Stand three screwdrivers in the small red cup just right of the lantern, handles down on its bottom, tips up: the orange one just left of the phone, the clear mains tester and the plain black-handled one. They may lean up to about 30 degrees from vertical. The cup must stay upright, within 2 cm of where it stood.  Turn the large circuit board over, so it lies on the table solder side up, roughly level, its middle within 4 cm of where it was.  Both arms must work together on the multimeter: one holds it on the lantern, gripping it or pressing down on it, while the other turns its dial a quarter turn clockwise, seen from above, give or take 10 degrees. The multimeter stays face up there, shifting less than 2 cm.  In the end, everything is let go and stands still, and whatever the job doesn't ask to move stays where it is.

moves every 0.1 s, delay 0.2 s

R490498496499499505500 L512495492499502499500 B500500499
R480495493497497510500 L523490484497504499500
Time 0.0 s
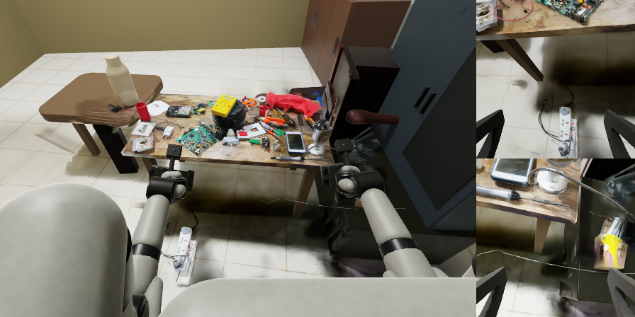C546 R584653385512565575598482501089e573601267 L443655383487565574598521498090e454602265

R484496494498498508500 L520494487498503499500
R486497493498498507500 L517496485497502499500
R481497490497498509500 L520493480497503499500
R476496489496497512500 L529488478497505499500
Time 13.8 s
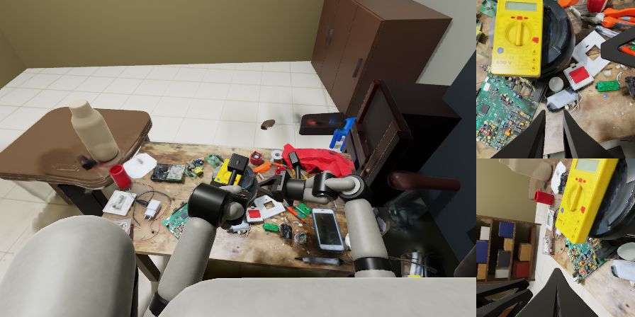C545 R512632355415536538544589513000e559605259 L496631344514579560594508466016e461605245

B519503500
B519502500
B520502500
B520502500
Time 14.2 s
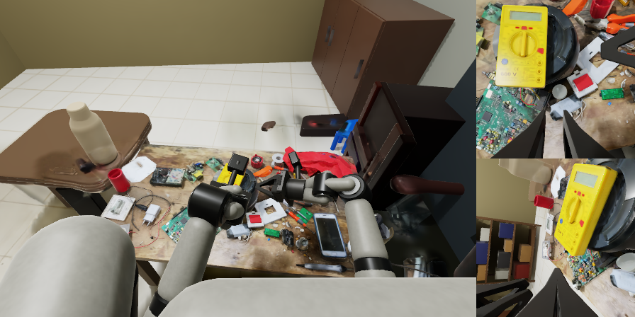C545 R509638359414536537544589514000e558611264 L494637348514579560594508468016e460611249

B520503500
B520503500
B519503500
B519503500
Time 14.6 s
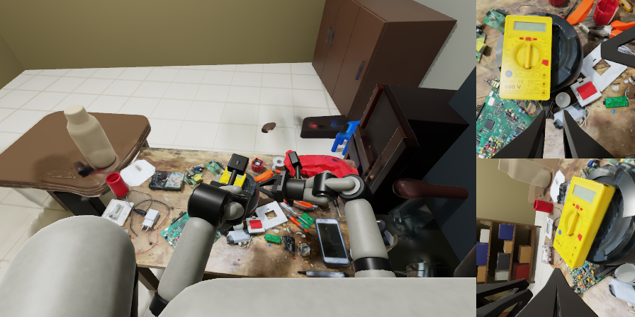C547 R510641351414536537544589514000e559614256 L495640340514579560594508467016e461614240

B519503500
B519503500
B520503500
B520503500
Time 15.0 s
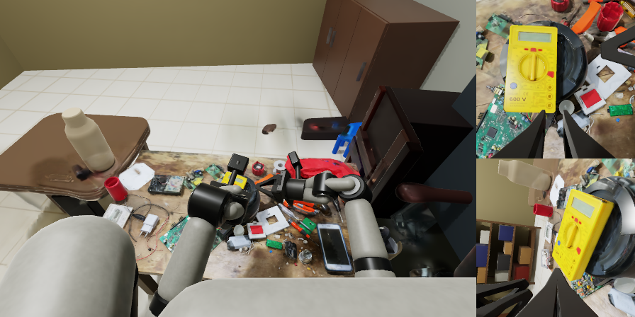C546 R513639352415536537544589513000e561611256 L498638341514579560594508467016e463611242

B520503500
B519503500
B514502500
B509502500
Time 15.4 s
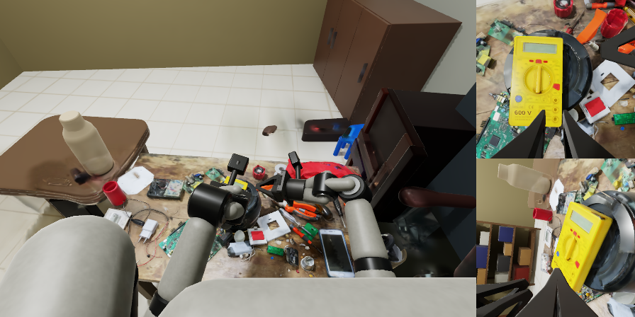C545 R512634360415536538544589513000e559607263 L496633349515579559594508466016e461607250

hold
hold
hold
hold
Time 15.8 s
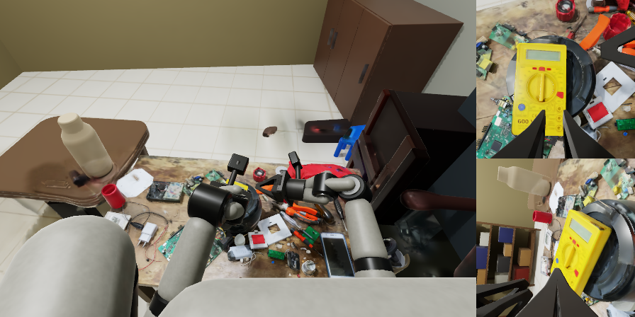C545 R513637356415536537544589513000e561609260 L498636345514579560594508467016e463609246

R490507506501501500500 L498507510497501500500
R479515513 L496515520494501501500
R474517515500501501500 L494518525494501502500
R479512516 L496514521496501502500
R483508514 L497512516496501501500
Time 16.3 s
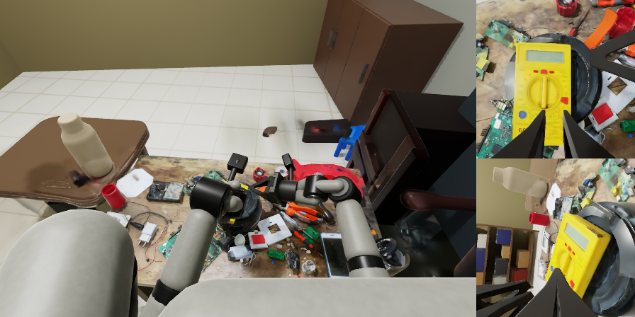C545 R508641358415537538544589513000e560609262 L497640349514582555594508465016e463609251

R489504508 L498507510
R495506504501501500500 L499506507
R498509503 L500509504
R498512500 L499511502
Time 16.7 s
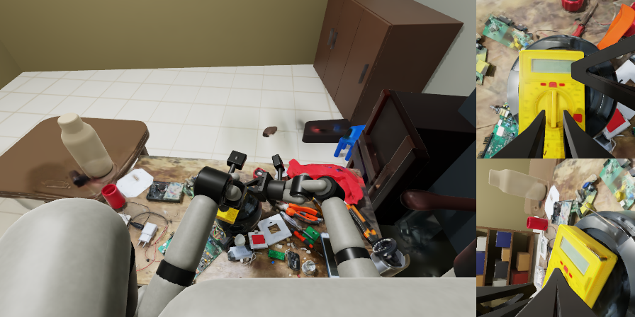C546 R500647360415536539544589512000e556610264 L493646352512585551593508464016e460610255

R499509500 L498508502
R501505500 L498508501
R502504499 L498509501
R503505498 L498510500
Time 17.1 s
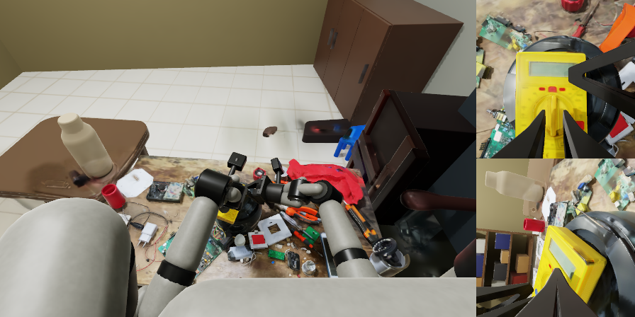C546 R500651361416536540544589512000e556609264 L493649353513585552593508464016e460610255

R503506497 L498510500
R502505498 L498508499
R501503498 L497505499
R501503498 L498503500
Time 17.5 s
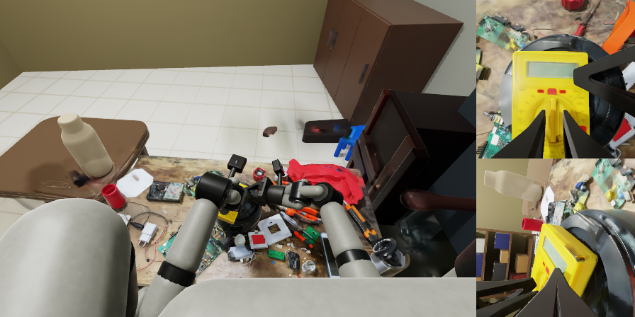C546 R501653361416536541544589512000e557609264 L493652354513584552593508464016e460610255

R501503498 L498503500
R501503498 L498503500
R501503499 L498502500
R501502499 L498502500
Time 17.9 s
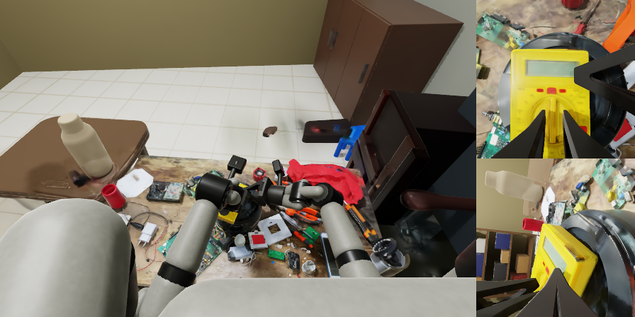C546 R501653361416535541543589513000e557609264 L493652354513585552593507464016e460610255

R501502499
R501502499
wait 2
R501502499 L500500499499500501485
R502503498 L500500500499501501485
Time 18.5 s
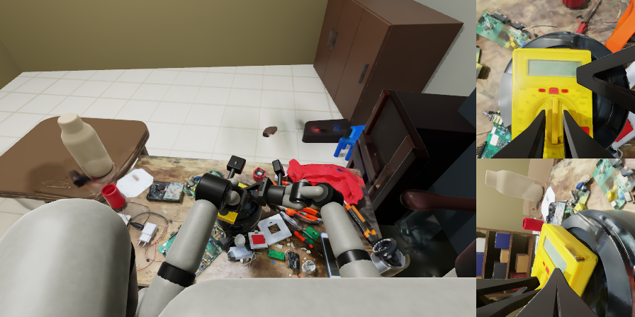C546 R501653361416535540543589513000e557609264 L493653354513585552593507464016e460610255

R502503499
R502502499
R501503499 L501500499499507500500
R501502499 L501500499499513501496
